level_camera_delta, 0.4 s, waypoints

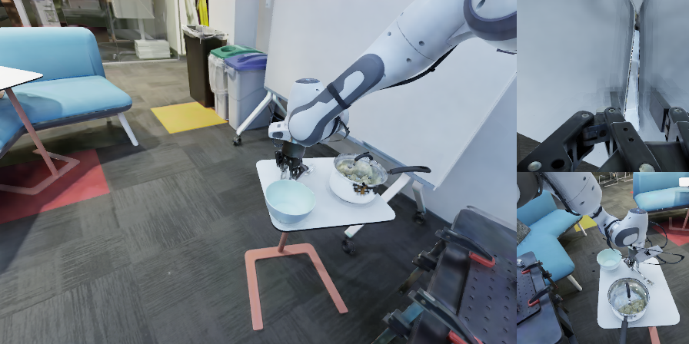R 157 545 696, 1 100 -1, 64 -1 -77, 31. Camera 561, 6 60 80, 99 -10 0

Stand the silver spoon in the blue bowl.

R498513500500499501501
